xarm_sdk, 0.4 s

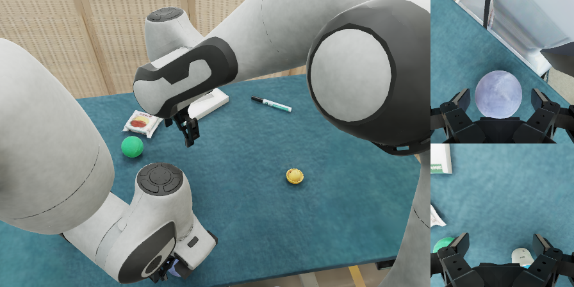R 543 51 141, 0 1 -100, -80 -61 -1, 85. L 249 57 38, -1 1 -100, -72 69 1, 82. Camera -29 -12 771, 65 -4 -76, -6 -100 0
right.set_servo_cartesian([542.8, 50.7, 141.0, -179.7, 0.2, -52.7])
right.set_gripper_position(849)
left.set_servo_cartesian([249.1, 56.8, 37.5, 179.4, 0.0, -133.8])
left.set_gripper_position(824)

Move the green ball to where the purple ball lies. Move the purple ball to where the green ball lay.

right.set_servo_cartesian([542.9, 50.9, 141.0, -179.7, 0.1, -52.7])
left.set_servo_cartesian([248.5, 57.8, 126.3, 179.4, 0.0, -133.8])
left.set_gripper_position(850)
